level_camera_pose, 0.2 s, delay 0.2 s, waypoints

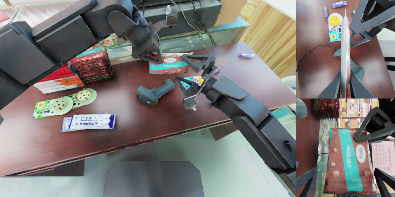R 109 324 302, -73 1 69, 0 -100 1, 100. L 33 295 319, 58 81 0, 1 -1 -100, 14. Base. Camera 483, 0 86 51, 100 0 0
R527581325427501569500400501100 L508574330558581500501499400014 B500500500

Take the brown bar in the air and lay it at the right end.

R526581327428501569499400500100 L508574330557582500501499400000
